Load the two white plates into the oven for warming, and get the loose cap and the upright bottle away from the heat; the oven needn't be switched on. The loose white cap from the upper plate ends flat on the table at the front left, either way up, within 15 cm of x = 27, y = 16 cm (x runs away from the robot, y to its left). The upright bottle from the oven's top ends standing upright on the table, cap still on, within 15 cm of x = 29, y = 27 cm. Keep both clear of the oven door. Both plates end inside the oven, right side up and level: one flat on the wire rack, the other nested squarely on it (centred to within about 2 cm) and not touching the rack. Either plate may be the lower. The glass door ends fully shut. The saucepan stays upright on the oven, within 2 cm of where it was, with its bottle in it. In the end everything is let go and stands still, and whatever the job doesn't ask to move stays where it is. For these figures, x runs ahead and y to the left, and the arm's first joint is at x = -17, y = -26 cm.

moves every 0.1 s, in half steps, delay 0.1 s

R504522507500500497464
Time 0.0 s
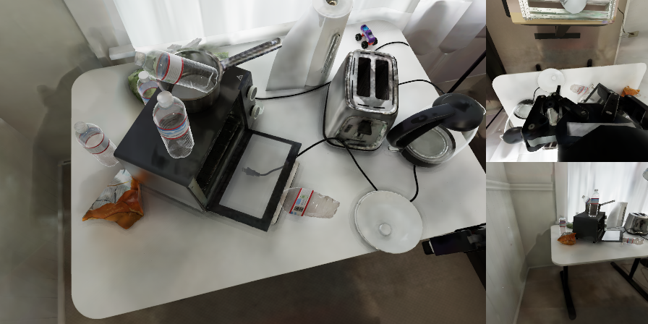C565 R587632277479598502404480482088e600553157

R507544515499498496464
R512568527499496493466
R517586535501496492476
R520590538501494492485
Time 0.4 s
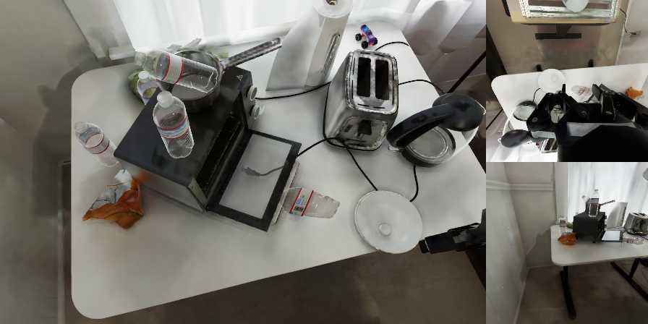C565 R587638279481598501403482482062e599551160

R522592539502494490495
R522592539501492489500
R520588538502492490500
R520590538501492492500
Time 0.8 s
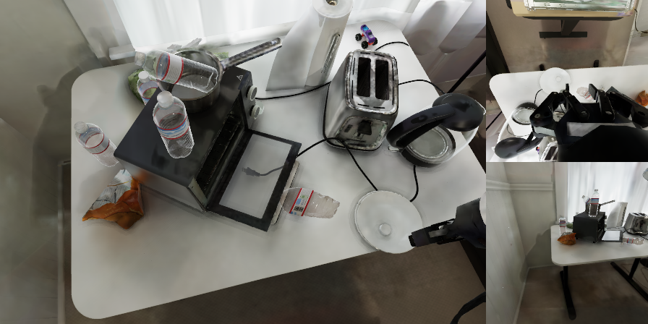C565 R589651284486599501403486481052e598547169

R521592540501492492500
R521590540499494490500
R521592540499492490500
R521592543501492489500
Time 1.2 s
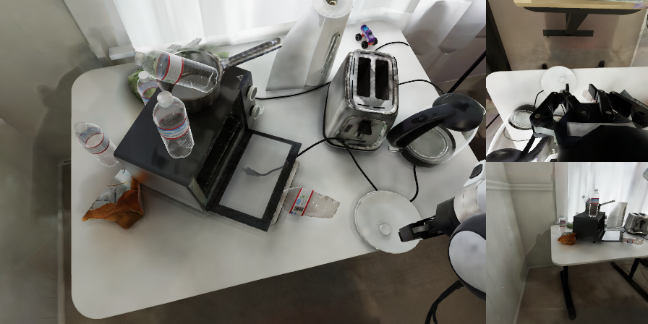C565 R591664288490599500403490479052e596544182

R519590541501492489500
R521588540501492489500
R520580538501492492500
R521570537501494492500
